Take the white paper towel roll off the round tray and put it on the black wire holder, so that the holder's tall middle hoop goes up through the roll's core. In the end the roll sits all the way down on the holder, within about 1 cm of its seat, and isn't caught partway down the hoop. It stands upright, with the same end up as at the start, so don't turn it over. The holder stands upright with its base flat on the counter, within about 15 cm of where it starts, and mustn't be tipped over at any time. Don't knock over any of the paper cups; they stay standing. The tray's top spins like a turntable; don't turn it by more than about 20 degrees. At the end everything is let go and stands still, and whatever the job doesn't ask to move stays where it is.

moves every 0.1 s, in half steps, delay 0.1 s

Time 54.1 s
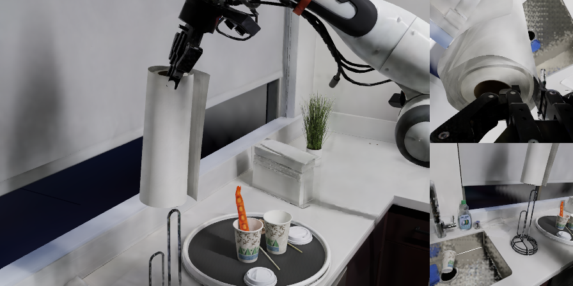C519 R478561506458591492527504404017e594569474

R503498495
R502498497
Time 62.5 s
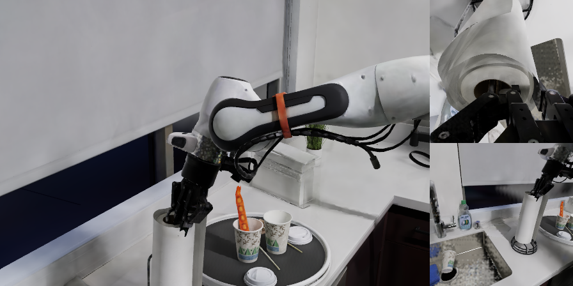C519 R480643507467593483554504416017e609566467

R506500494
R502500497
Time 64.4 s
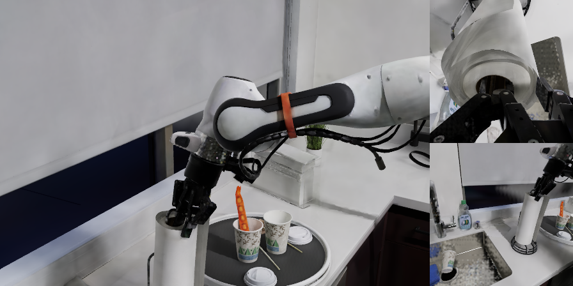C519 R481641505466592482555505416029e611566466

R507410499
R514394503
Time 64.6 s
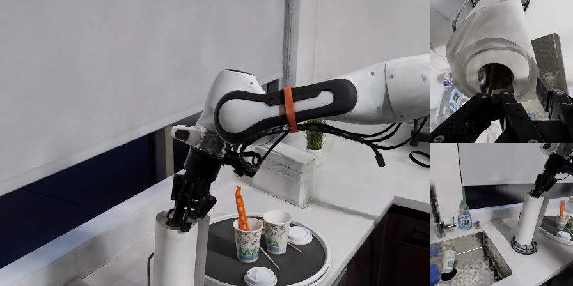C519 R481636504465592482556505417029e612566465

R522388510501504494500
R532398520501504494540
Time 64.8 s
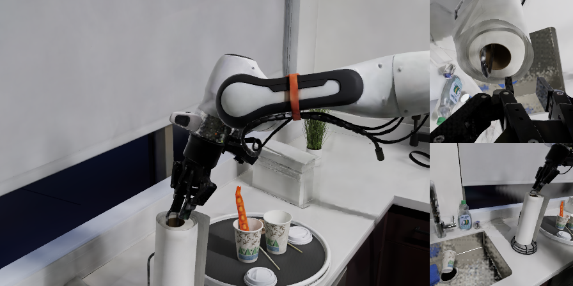C519 R481628503464591481556505417029e613566465

R539410528502506492540
R542438532504506493540
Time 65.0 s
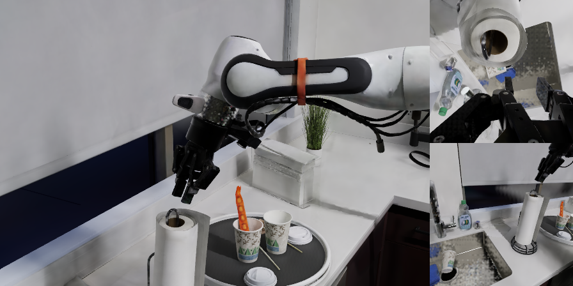C519 R482621503464591480557504418029e614566465

R541458534505506491540
R530484528505506491529
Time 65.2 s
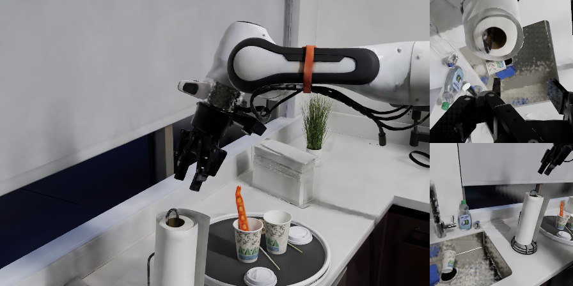C519 R485613504463591480557505418059e616566464

R521500523503506490517
R514508519503506490506
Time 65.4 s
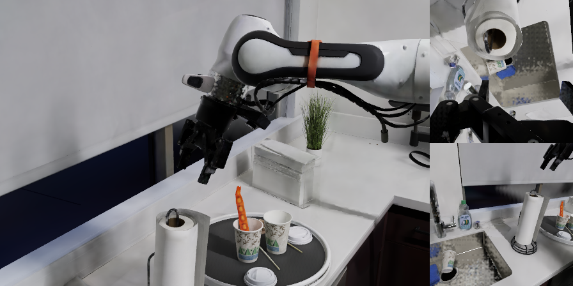C519 R486611505463591480556505417079e617566464

R513510518503506490500
R511510517503506490500
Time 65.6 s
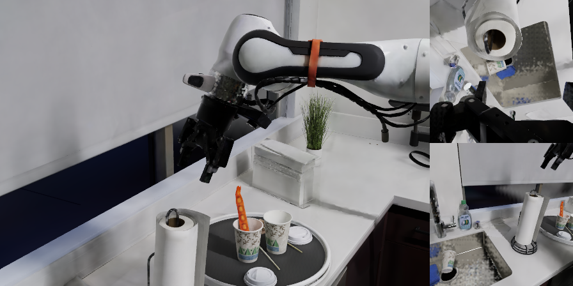C519 R487610505463591480556505417082e617566464

R511510517505506491500
R507508516504504493500
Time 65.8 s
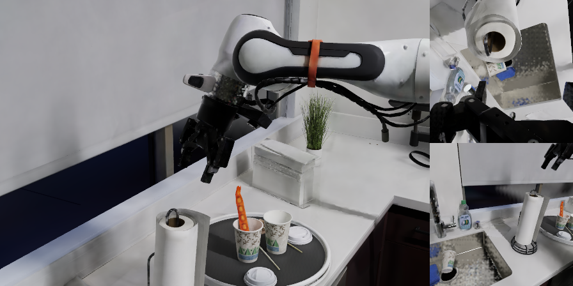C519 R488611506464591481556504417082e617566464

R502504508503502495500
R498502503
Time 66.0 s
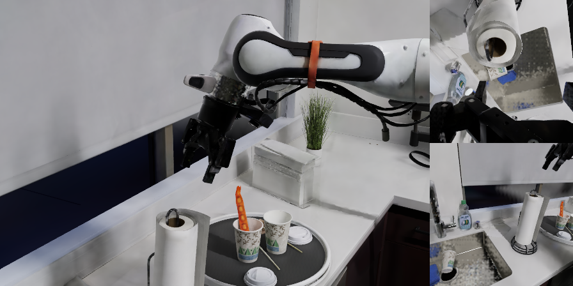C519 R489612507466592482555504417082e617566464

R495502502
R493502501
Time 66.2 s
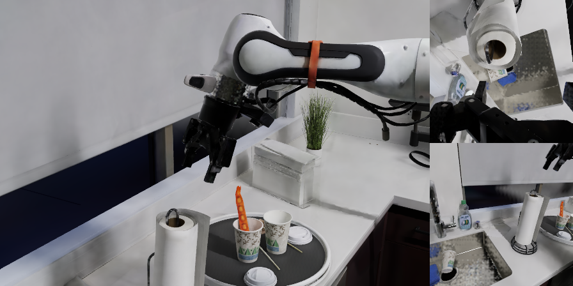C519 R489611507466593483555504416082e617566464

R493504501
R495504502
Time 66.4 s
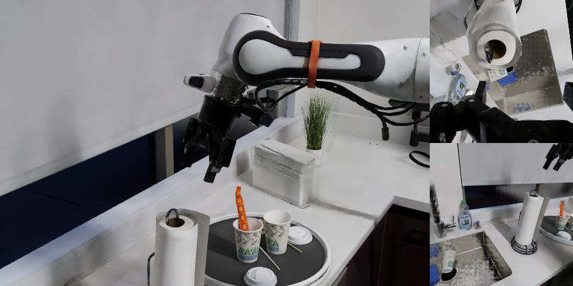C519 R489611507467593483555504416082e617566464

R496502503
hold
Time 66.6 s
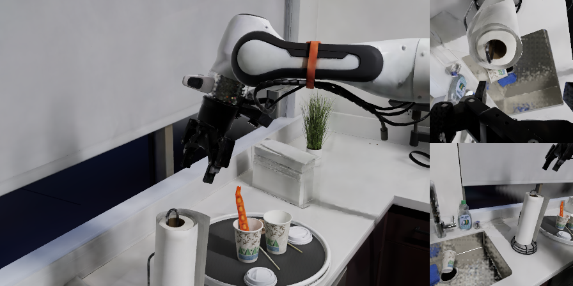C519 R488612507467593483555504416082e616566464

hold
hold
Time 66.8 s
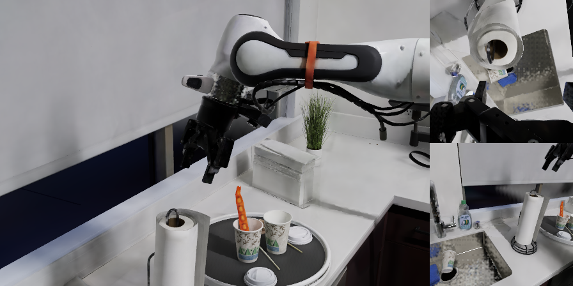C519 R488612508467593483555504416082e616566464

hold
hold
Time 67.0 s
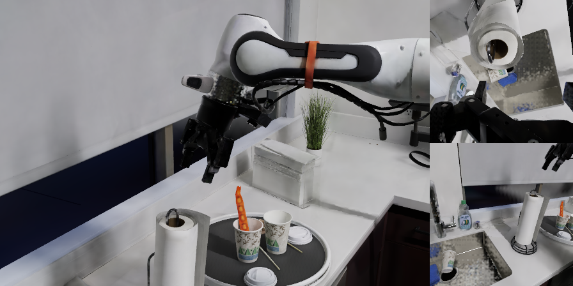C519 R488612508467593483555504416082e616566464

hold
hold
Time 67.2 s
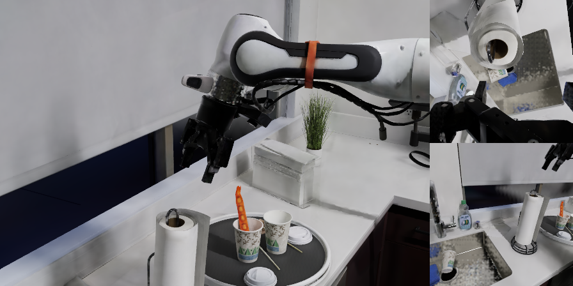C519 R488612508467593483555504416082e616566464

hold
hold
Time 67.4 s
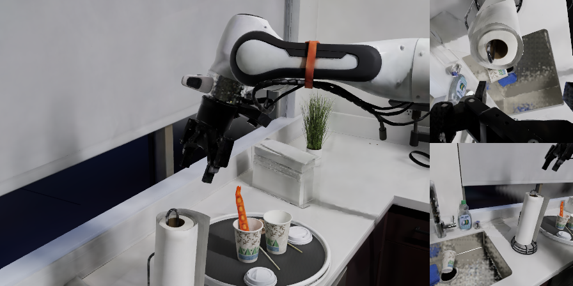C519 R488612508467593483555504416082e616566464

hold
hold
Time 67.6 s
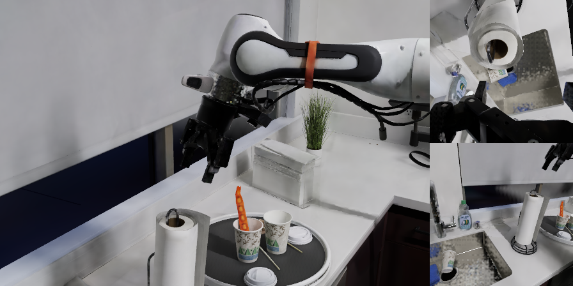C519 R488612508467593483555504416082e616566464

hold
hold
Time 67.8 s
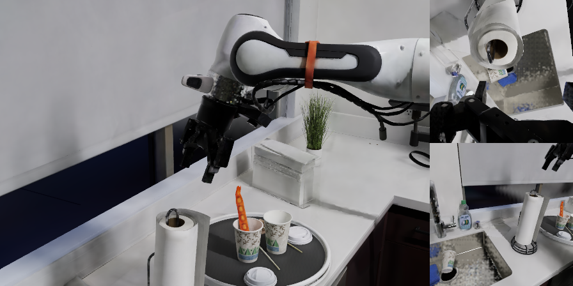C519 R488612508467593483555504416082e616566464

hold
hold
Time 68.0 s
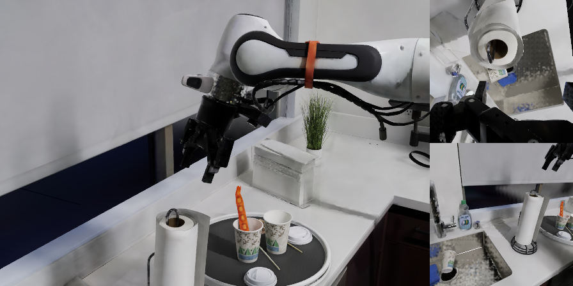C519 R488612508467593483555504416082e616566464

done
